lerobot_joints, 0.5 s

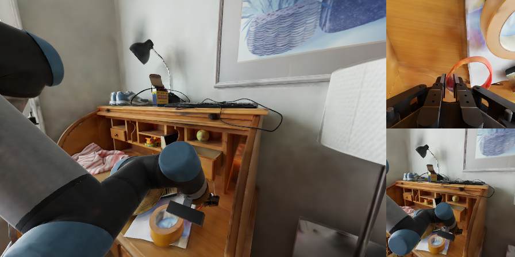R joints -246 -50 92 -142 -56 109, 537 -526 97, 57 9 -82, -15 99 1, 11. Camera 196 -695 436, 83 52 -19, 53 -85 1
{"j1.pos": -245.6, "j2.pos": -49.9, "j3.pos": 91.9, "j4.pos": -142.4, "j5.pos": -56.0, "j6.pos": 109.2, "grip.pos": 13}

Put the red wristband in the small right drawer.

{"j1.pos": -246.4, "j2.pos": -51.1, "j3.pos": 93.4, "j4.pos": -144.1, "j5.pos": -54.6, "j6.pos": 110.3, "grip.pos": 0}
